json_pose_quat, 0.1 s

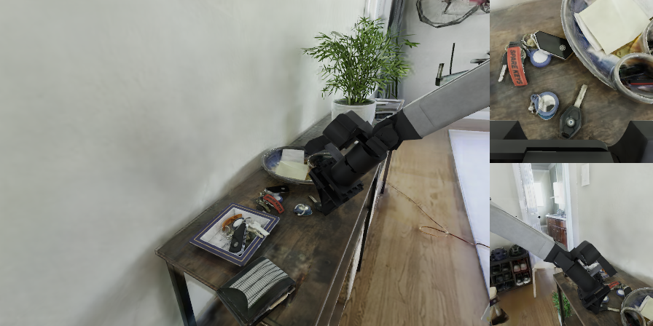R 418 -82 19, 55 -19 -81, -32 -95 1, 46. Camera 299 437 393, 53 -73 -43, -83 -56 -7
{"arm": {"position": [0.418, -0.082, 0.019], "rotation": [0.053, 0.940, -0.152, 0.300], "gripper": 0.046}}

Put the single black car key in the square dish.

{"arm": {"position": [0.441, -0.088, 0.023], "rotation": [0.050, 0.932, -0.145, 0.327], "gripper": 0.045}}
